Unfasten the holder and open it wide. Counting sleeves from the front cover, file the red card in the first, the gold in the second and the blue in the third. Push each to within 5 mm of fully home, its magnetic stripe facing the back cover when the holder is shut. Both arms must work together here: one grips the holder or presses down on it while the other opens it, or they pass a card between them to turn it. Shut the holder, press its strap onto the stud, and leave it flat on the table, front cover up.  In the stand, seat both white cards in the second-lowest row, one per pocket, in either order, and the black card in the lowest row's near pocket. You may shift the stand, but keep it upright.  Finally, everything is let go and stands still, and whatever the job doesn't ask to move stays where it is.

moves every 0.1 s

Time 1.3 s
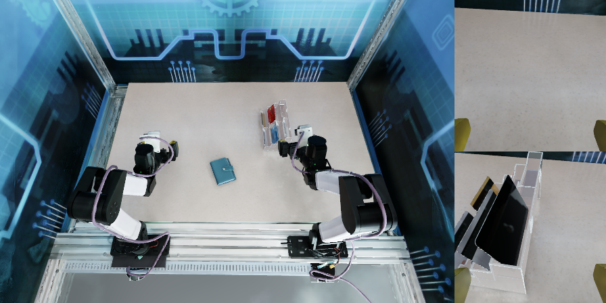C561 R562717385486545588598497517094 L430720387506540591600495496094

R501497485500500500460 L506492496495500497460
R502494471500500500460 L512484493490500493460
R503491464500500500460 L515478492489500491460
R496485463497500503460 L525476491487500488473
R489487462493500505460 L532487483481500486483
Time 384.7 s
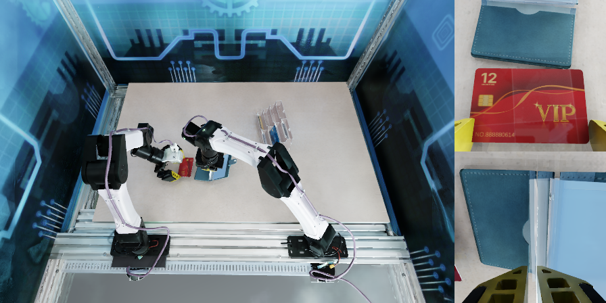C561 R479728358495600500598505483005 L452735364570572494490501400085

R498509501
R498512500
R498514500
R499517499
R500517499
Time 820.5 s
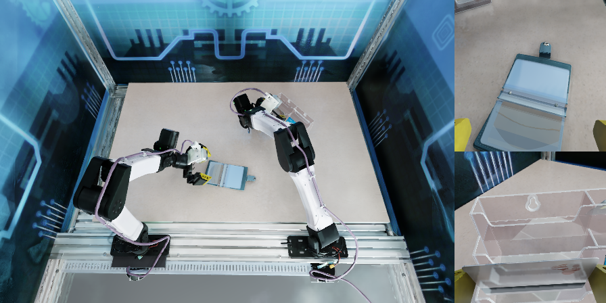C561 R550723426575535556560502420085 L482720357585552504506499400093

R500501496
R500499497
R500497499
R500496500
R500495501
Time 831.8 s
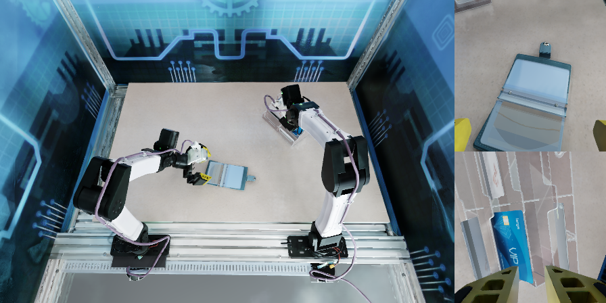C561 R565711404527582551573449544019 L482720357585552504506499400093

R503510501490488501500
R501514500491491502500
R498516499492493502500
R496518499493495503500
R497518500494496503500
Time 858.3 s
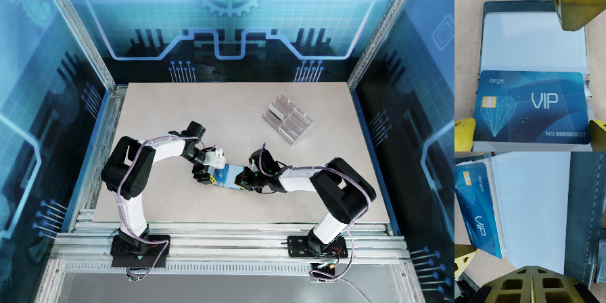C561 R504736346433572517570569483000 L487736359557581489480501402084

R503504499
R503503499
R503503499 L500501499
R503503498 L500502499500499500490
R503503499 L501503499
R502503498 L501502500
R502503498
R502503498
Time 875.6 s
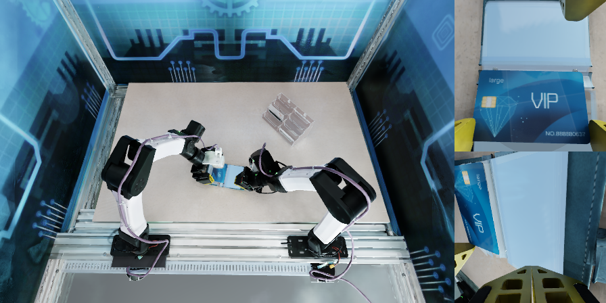C561 R504736346433573517571569483000 L485736360554583489481499402084

R502503498 L505500496501502500490
R502503498 L503500497
R502503498
R502503498
R502503498
R502503498
R502503498
R502503498
R502503498
R502503498
R502503498
R502503498 L500499501500499500490
R502503498 L501499501500498500490
R502503498
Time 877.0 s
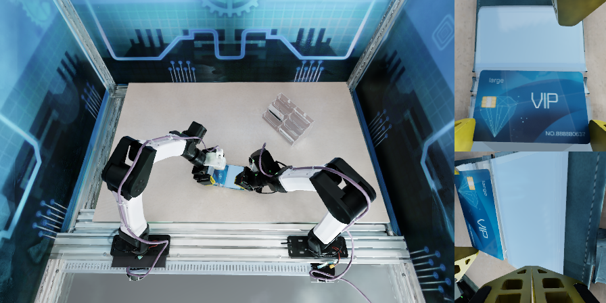C561 R504736346433573517571569483000 L486736358554583488480499402084

R502503498
R502503498
R502502498
R502502498
R502502498
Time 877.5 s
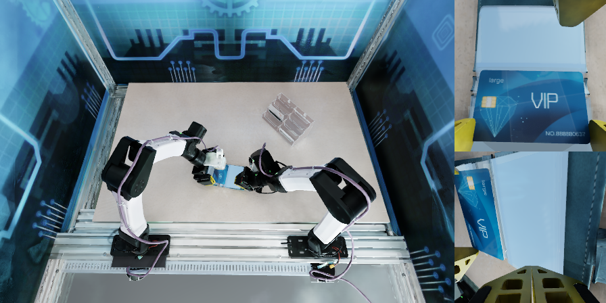C561 R504736346433573517571569483000 L487736358554583489481499402084

R502502499
R502502499
R502502499
R501502499
R501502499
R502502499
R502502499 L500498501
R502502499 L500498501
R502502499 L500498501
R502502499 L500498501
R501502499 L500498501
R501502499 L500498501
R502502499
R502502499 L500498501
R502502499
R502502499
R502502499
R502502499
R501502499
R501502499
R502502499 L501499500
R502502499 L502499500
R502502499 L504499500
R502502499 L504499500
R501502499 L505499500
R502502499 L506499500
R502502499 L506499500
R502502499 L506499500
R502502499 L506499500
R501502499 L506499500
R501502499 L506499500
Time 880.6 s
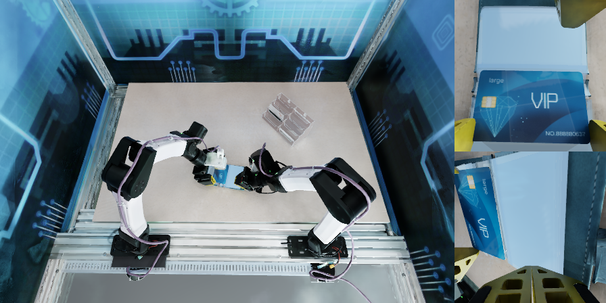C561 R504736346433573517571569483000 L487736358553584490481500402084

R502502499 L505499500
R502502499 L504499500
R502502499 L504499500
R501502499 L504499500
R502502499 L504499500
R502502499 L503500500
R502502499 L503501500
R502502499 L504502500
R502502499 L505502500
R501502499 L505502500
R501502499 L505502500
R501502499 L505502500
R502502499 L504502500
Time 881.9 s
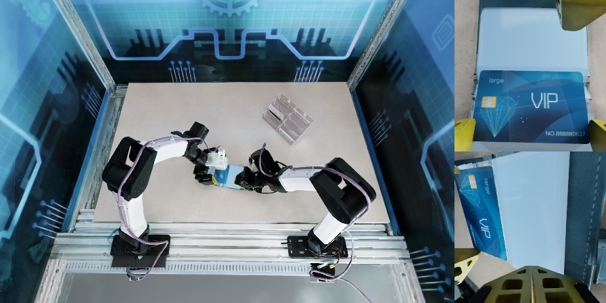C561 R504736346433573517570569483000 L488736358553584490482500402084

R502502499 L504502500
R501502498 L502502500
R501502498 L501503500
R501502498 L501502499
R501502498 L501502499
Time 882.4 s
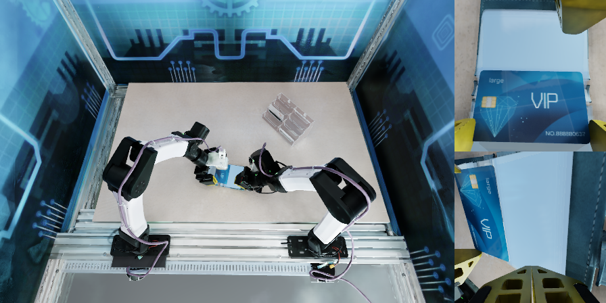C561 R504736347434573518571569483000 L488736359553584490482500402084

R501502498 L501502499
R501502498 L500502499
R501502498 L500503499500501498490
R501502498 L500503499499501497490
R500494499 L499504499499501495490
R500486499 L498504499499501494490
R500487499 L498504498499500495490
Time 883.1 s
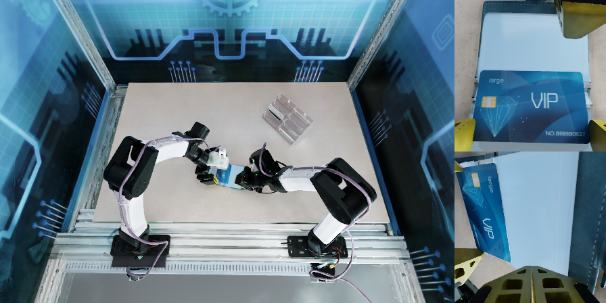C561 R505736347434573518571568482000 L490736359557582490481501402084

R499488499 L495504497499500497490
R496489499 L491506496
R496489499 L490506496
R503490498 L489507496
R510490496 L491506495
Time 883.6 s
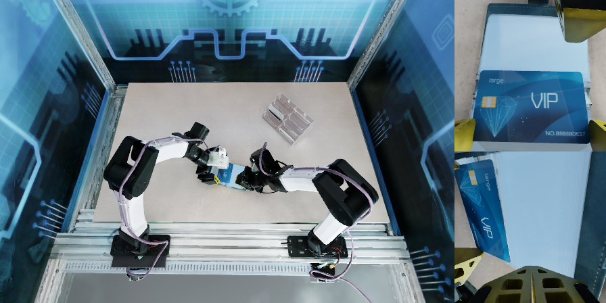C561 R505736346436574518572567481000 L491736359560579490480502402084

R511490496499497502500 L491505495498500502490
R513491495500497502500 L491505496498499504490
R511490495500496503500 L491505497499500504490
R510490495501496503500 L492505498500500504490
R508490495501496504500 L492505498500500504490
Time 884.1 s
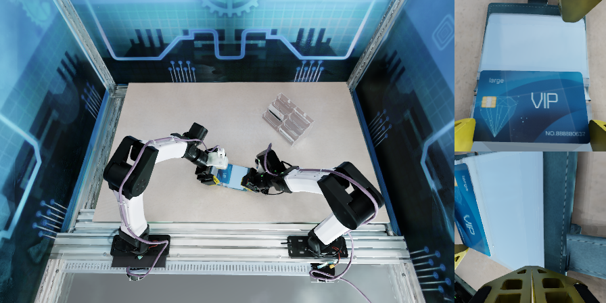C561 R511737344438577516574564479000 L491736359561578489481501402084

R505488497502496504500 L494504498500500504490
R501489500503496505500 L495504498500500504490
R496487505505496507500 L495504498500499504490
R495488505505497507500 L495504499500499504490
R495487505504497507500 L495503499500499504490
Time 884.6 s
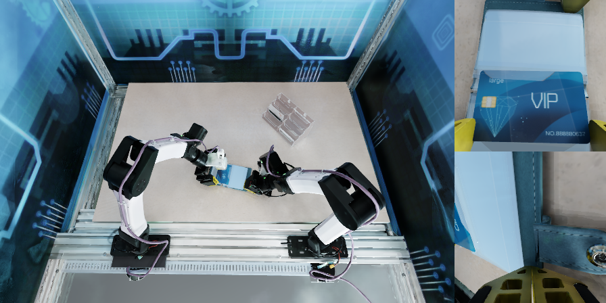C561 R513739343438577514575563479000 L490737358560579488480500402084

R495487505504497506500 L496502500500499503490
R495487505504497506500 L497502501
R495487505504498506500 L497502501
R495487505503498506500 L498501501
R495488505503498505500 L498501501
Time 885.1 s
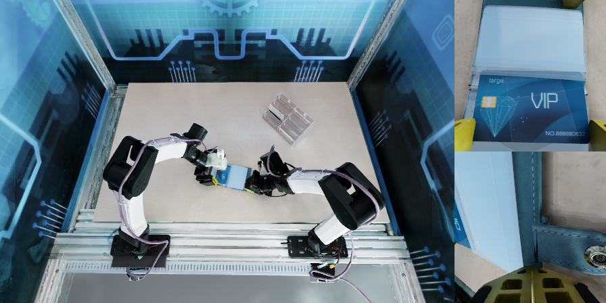C561 R514739343438577514574564480000 L489737358559580488481500402084

R494488505503498505500
R494488504503498504500
R494489504503499504500
R494490504503499503500
R495494503502499502500
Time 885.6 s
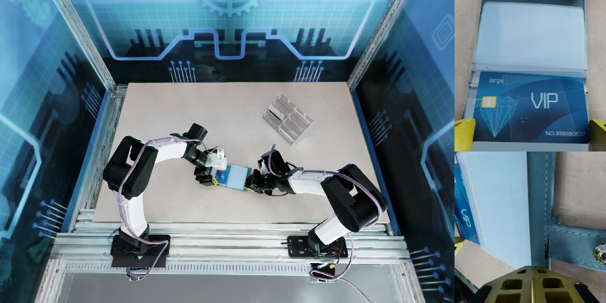C561 R513737343436575515573566482000 L489737358559580489481500402084

R496496503
R496497503
R497497503
R497497503
R497497503
R497497503
R498497504
R498497504
R498498503
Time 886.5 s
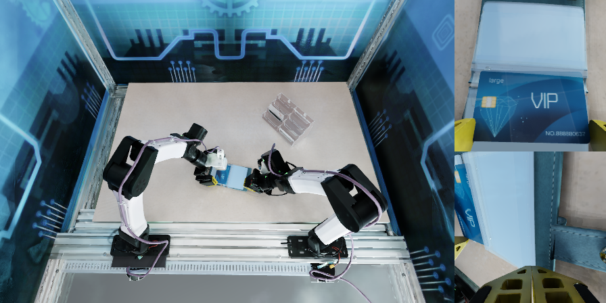C561 R513736344435574515572567483000 L489737358558580489481500402084

R499499502
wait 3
R503501498500503500500
R506502497500506500500
R507502497499506500500
R508505496498505499500
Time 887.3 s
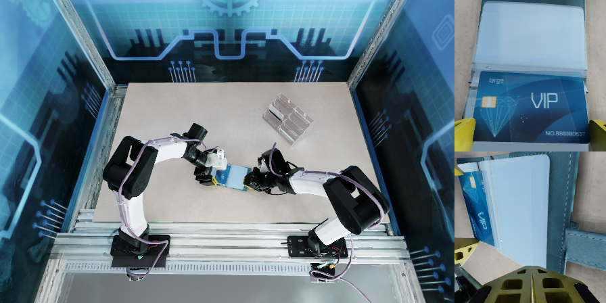C561 R512734345433572518570569483000 L489737358558580489481500402084

R509511494497504498500
R509516493497504498500
R509516493497503497500
R509518492497503497500
R508520493496503497500
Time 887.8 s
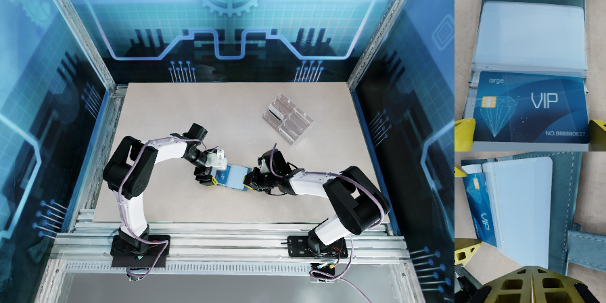C561 R512734345432571520569570484000 L489737358558580489481500402084

R508522492496503496500
R509524492495503496500
R509522492495503496500
R510520492495503496500
R510518491495503496500
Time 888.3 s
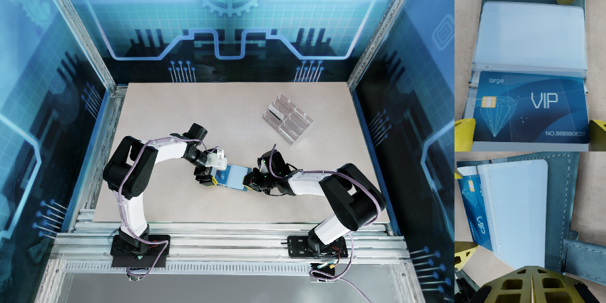C561 R512735346432571520569571484000 L489737358558580489481500402084

R510517491495503496500
R510518490495503496500
R510518490495503496500
R509515491495503496500
R505509496497502497500
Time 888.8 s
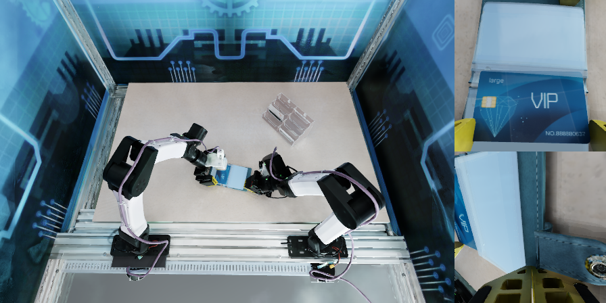C561 R513739344434573519570569481000 L489737358559580489481500402084

R503505498
R503504498
R503504498 L500500501501502501490
R503504498 L500499502501503502490
R503504498 L499499503501504503490
R503504498 L500499503501505503490
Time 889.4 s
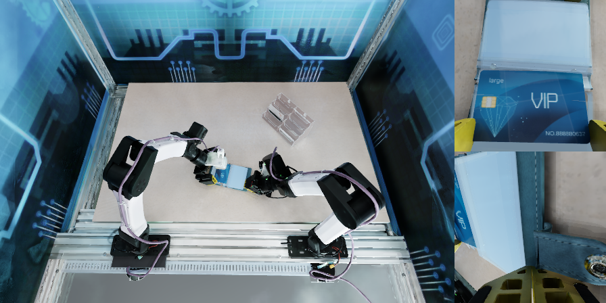C561 R513739344434573519570569481000 L488737360556582490480502402084

R502504498 L499500501499505501490
R502504498 L497502499498504500490
R502504498 L495501498498504499490
R503504498 L494501497498503499490
R503503499 L494500498498502499490
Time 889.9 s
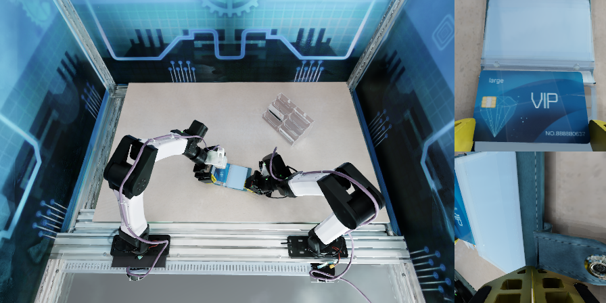C561 R513739344434573519570569481000 L488736360555583489478502403084

R503504499 L496498499498502499490
R503504498 L497498499498502499490
R502504498 L498499499498502499490
R502504498
R503504498
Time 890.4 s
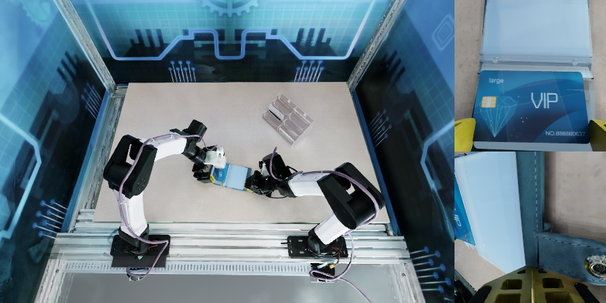C561 R513739344434573519570569481000 L487736360554583489477502403084

R503503499
R503504498
R502504498
R502503498 L501499498
R503503498 L501500498
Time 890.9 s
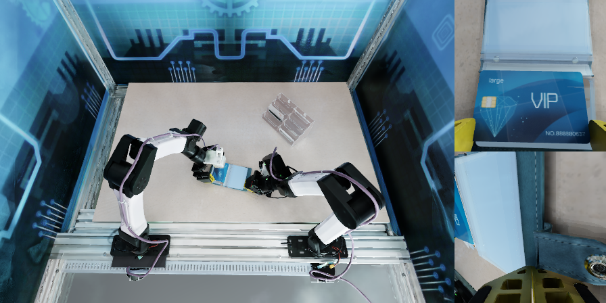C561 R513739344434573519570569481000 L486736361554583488476501403084

R503504499 L501500498
R503504498 L501500498
R502503498 L501499498
R502503498 L501499498
R503504498 L501499499
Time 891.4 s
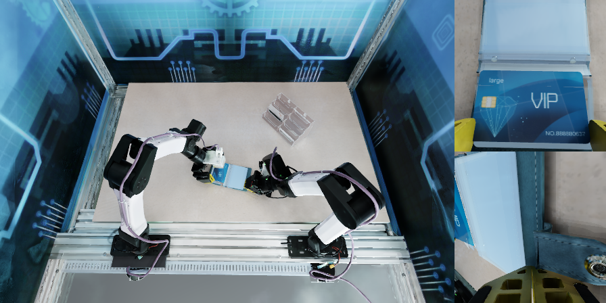C561 R513739344434573519570569481000 L486736360555583487476501403084

R503504499
R503503499
R503504498
R502504498
R502503498 L503498501
R502503498 L505497501
R503503499 L505498501
R503504499 L504498501
R503504498 L502499501
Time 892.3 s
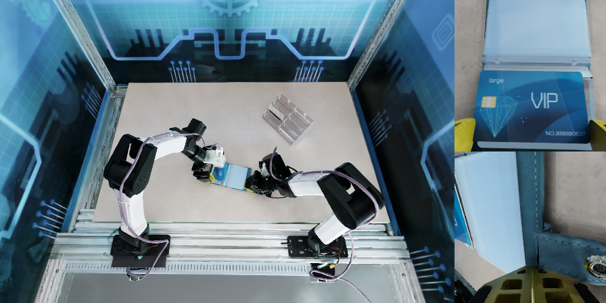C561 R513739344434573519570569481000 L487735361555582487476501403084

R502504498 L502500500
R502504498 L502500500
R503504498 L502500500
R503504498
R503504499
R503504498
R503504498
R502504498
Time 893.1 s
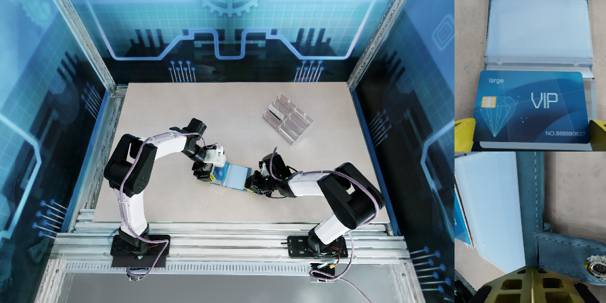C561 R513739344434573519570569481000 L487735361555582487476501403084

R503503498
R503504498 L503500497
R503504498 L505500495500502500490
R502504498 L506500494
R502503498 L506500494500503500490
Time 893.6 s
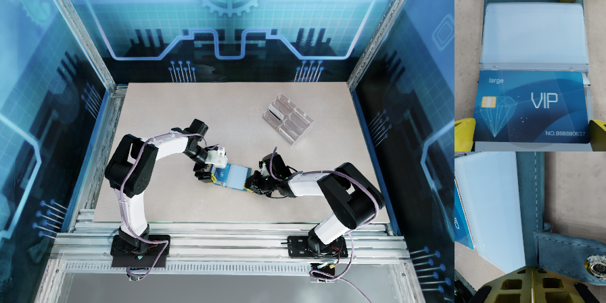C561 R513739344434573519570569481000 L489735360555582486475501403084

R503503498 L503500497
R503504499
R503504498
R503504498
R503503498
R503503498
R502504498
R502504498
R503504498
R503504498
R503503498 L500500500500500499490
R503504498 L501501499500499498490
R503504498 L501501499500499497490
R503503498 L501502499499499496490
R502504498 L501503499499498495490
R503504498 L501503498498498494490
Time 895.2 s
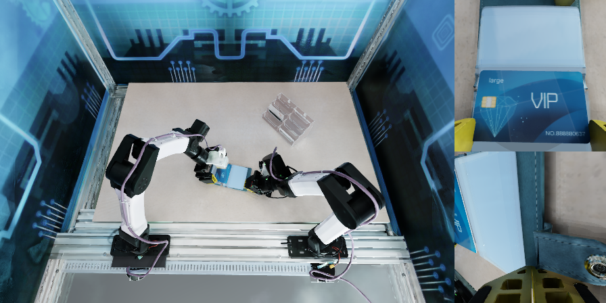C561 R513739344434573519570569481000 L489736359555582485474500403084

R503504498 L500503498498498493490
R503504498 L501503498498498493490
R502504498 L502502498499498493490
R503504498 L502502499499498495490
R503503498 L502502500500497496490
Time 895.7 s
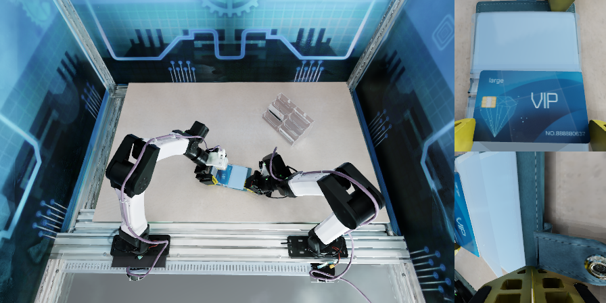C561 R513739344434573519570569481000 L490736358558580484474500404084

R503504498 L502502500500497496490
R502504498 L503502500500497496490
R503504498 L502502501500497497490
R503504498 L501501501500497498490
R503503498 L501501501500497498490
